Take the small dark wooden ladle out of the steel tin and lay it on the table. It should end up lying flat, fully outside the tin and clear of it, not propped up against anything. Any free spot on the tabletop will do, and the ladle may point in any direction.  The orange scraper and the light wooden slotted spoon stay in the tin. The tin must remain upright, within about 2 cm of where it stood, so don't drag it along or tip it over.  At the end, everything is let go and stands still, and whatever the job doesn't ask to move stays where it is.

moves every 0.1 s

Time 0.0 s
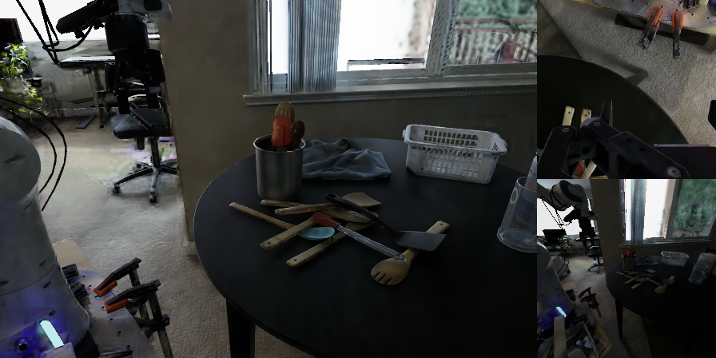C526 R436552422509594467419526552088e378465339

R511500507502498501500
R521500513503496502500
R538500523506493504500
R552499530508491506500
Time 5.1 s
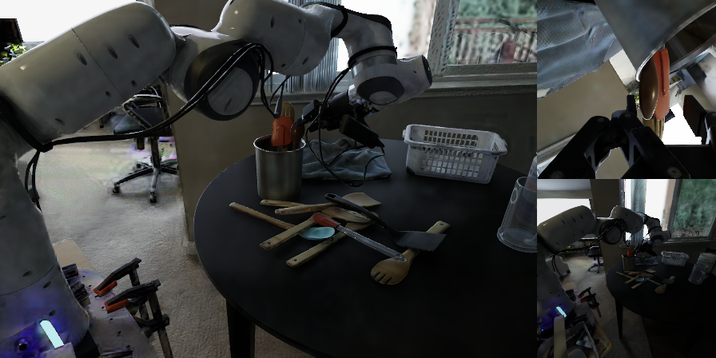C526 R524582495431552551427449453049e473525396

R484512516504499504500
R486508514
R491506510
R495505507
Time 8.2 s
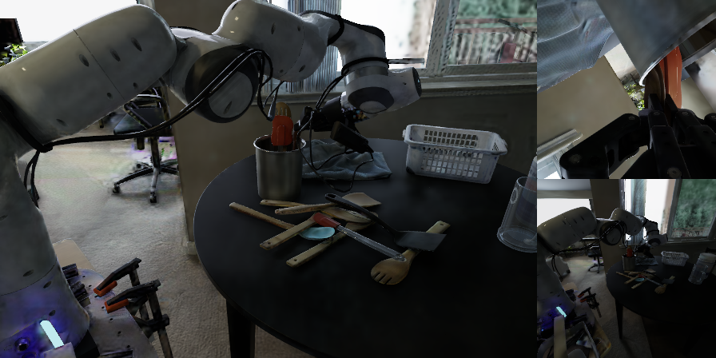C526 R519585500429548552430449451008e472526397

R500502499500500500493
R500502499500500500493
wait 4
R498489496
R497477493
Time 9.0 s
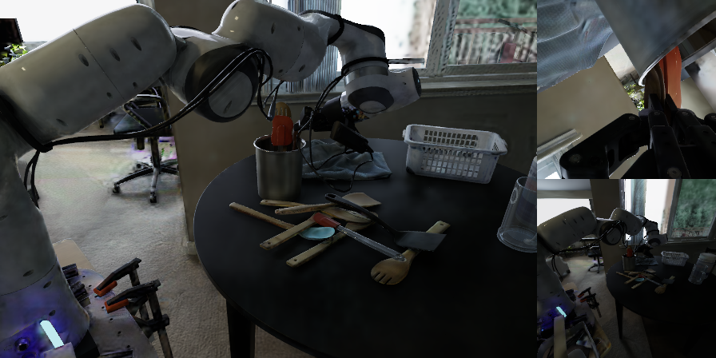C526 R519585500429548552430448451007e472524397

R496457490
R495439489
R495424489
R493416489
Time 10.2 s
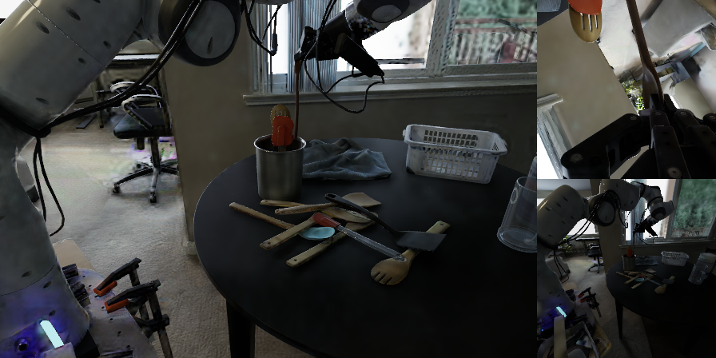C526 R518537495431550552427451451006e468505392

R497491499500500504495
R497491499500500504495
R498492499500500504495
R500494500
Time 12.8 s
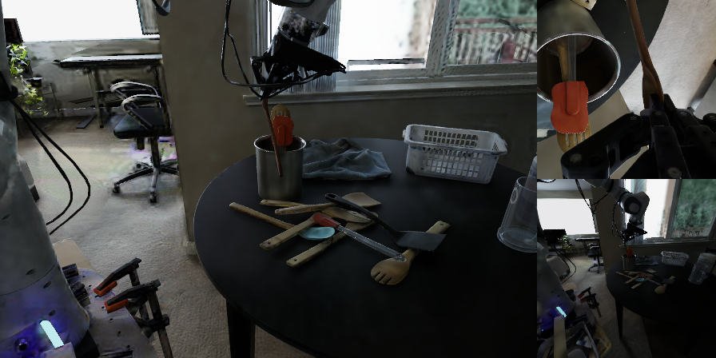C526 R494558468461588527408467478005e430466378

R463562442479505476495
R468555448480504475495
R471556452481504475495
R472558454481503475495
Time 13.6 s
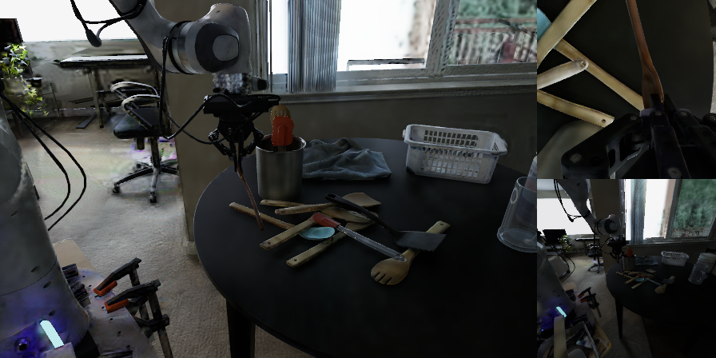C526 R479596447503599488400503496005e419463377

R486572477489500485495
R489569484493499490495
R493558490497498495495
R496549492499498497495
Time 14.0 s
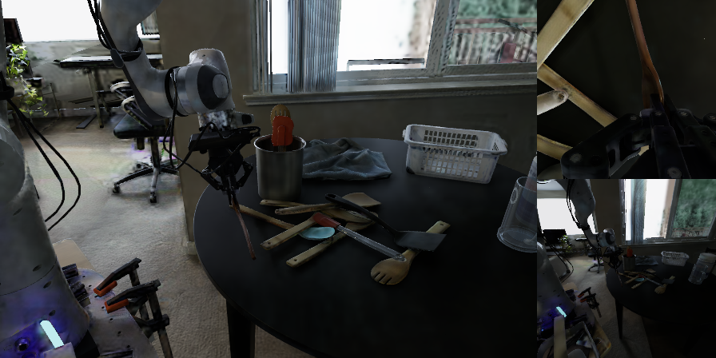C526 R476615443513597479401512498005e427467384

R497538494500497499495
R498530496501497499495
R498522498501496499495
R499518499501496498495
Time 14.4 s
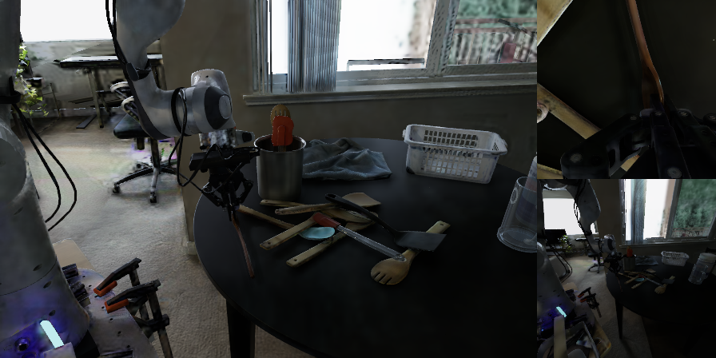C526 R476624441512597479401512499005e432471388

R498511499501496498495
R498506499501496498495
R498502499501496499495
R498500499501496499495
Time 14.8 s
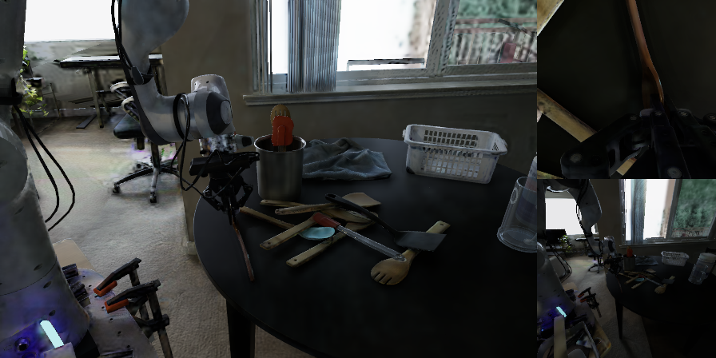C526 R476627442513597479401513498005e433472390

R498500499501496499495
R498500499500496499495
R498500498500497499495
R497500497
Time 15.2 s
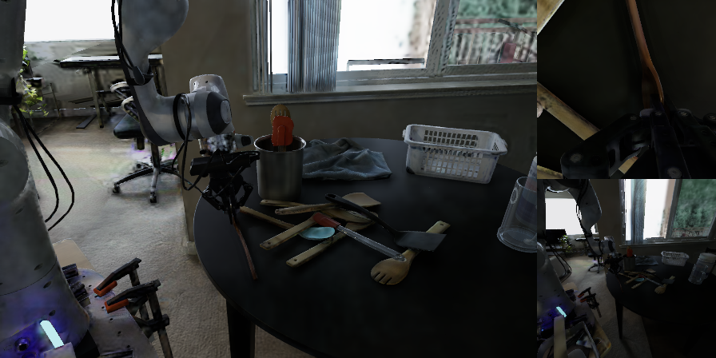C526 R476627442514597479401513496005e433472390

R497500497
R498500497
R498500497
R498500497
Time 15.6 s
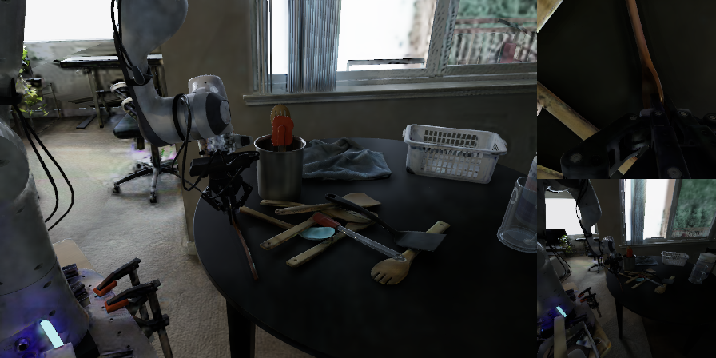C526 R476627442514597480401514495005e433472390

R498500497
R498500497500500500528
R498500497500500500528
R499499498500500500526
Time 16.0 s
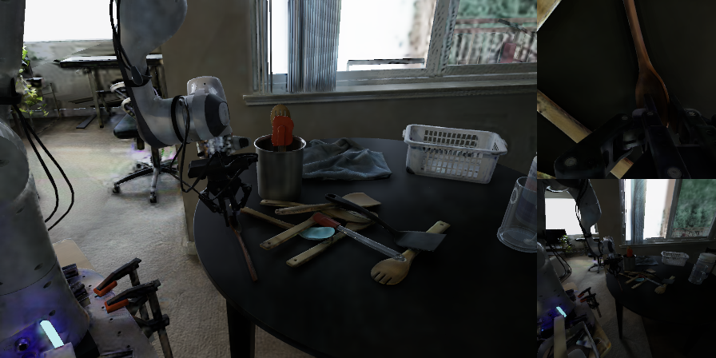C526 R475628441514597479401513495022e433472390

R502497501500500500516
R504496503500500499507
R504496504
R503496503
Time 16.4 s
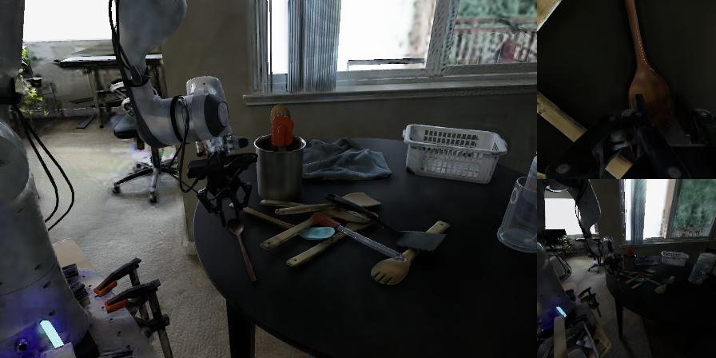C526 R475627441514597480401513495033e433472390

R503498503
R502499502
hold
hold
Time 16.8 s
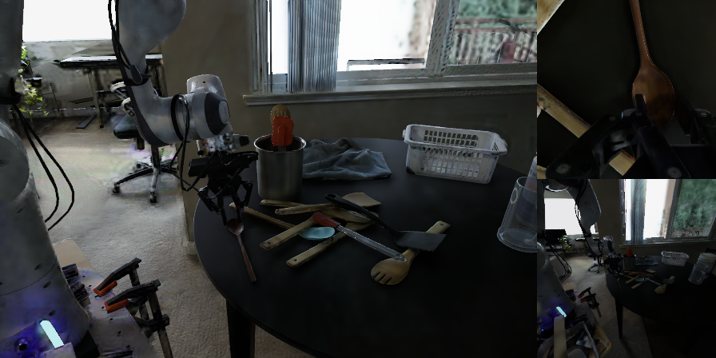C526 R475626441515597480401514495033e433472390

hold
R499492499499500500540
R499483500499500500540
R498468502500500501540
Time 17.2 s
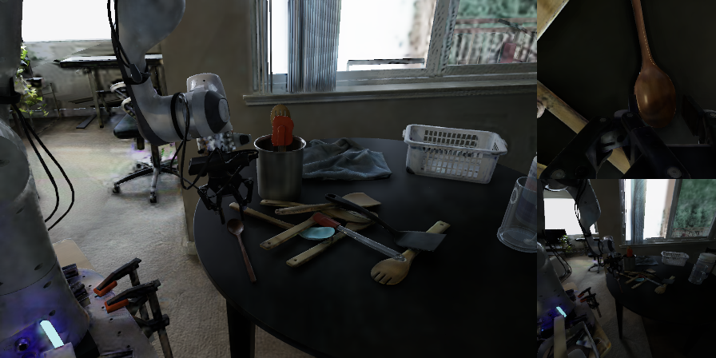C526 R476625442515597479401515496050e431471389

R496456503500500501540
R494445503500499502533
R493438501500499502524
R493441499500499502515
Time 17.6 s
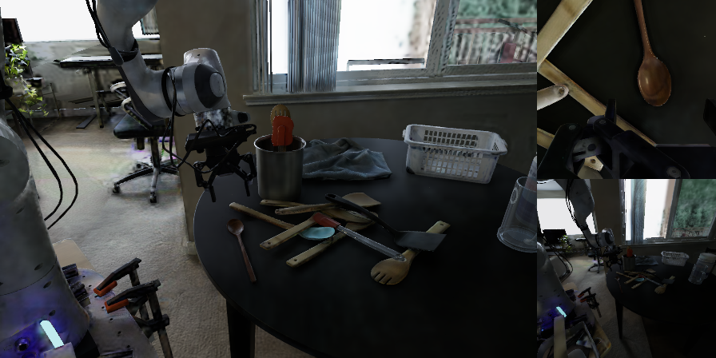C526 R475613444516597479401515496082e425467384

R493447497500499502507
R494465495
R495482495501498503500
R495495495501498503500
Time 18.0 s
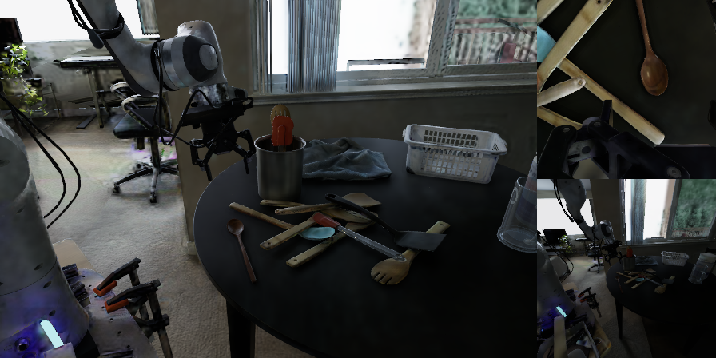C526 R475599445517596479401517496088e416463377

R495502494500498504500
R495503494500499504500
R496502495500499504500
R497501496
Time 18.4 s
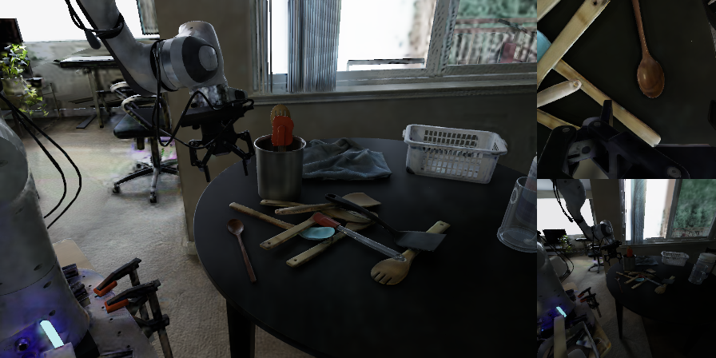C526 R474600444515597479401514496088e416462377

R498500498
hold
hold
hold
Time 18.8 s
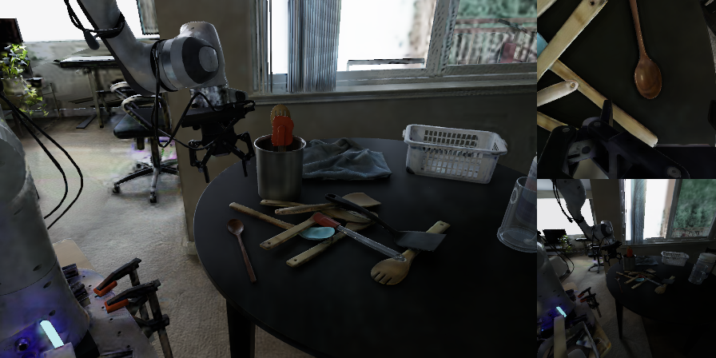C526 R474600443514597479401513495088e416462377

hold
hold
hold
hold
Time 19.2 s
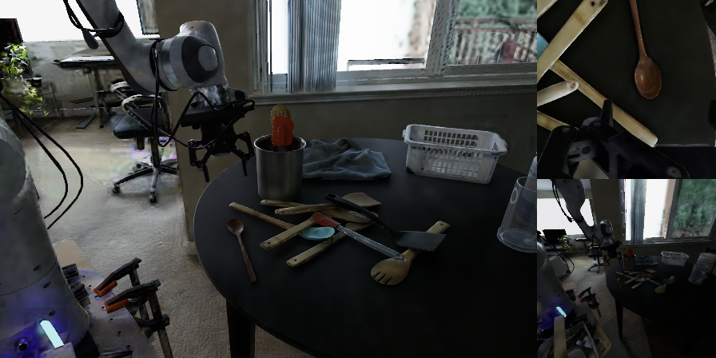C526 R474599443514597479401513495088e416462377

hold
hold
hold
hold
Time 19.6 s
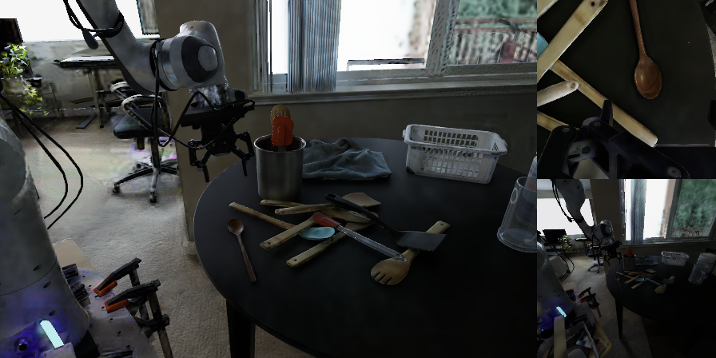C526 R474599443514597479401513495088e416462377

hold
hold
hold
hold
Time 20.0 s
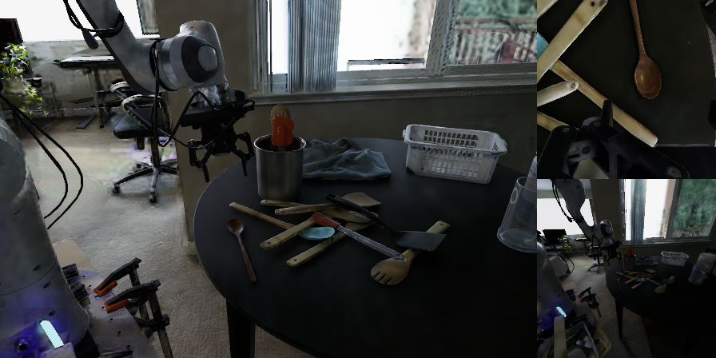C526 R474599443514597479401513495088e416462377

hold
hold
hold
hold
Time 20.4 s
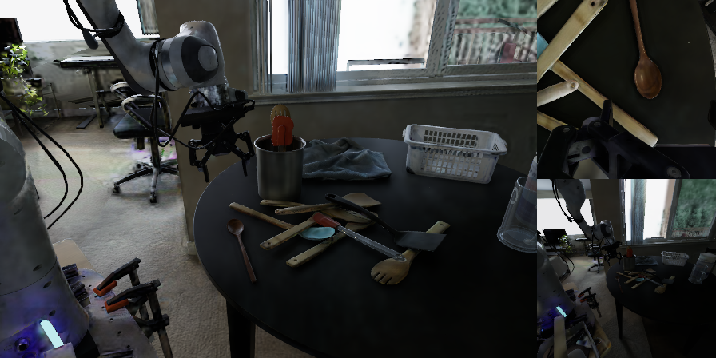C526 R474599443514597479401513495088e416462377

done
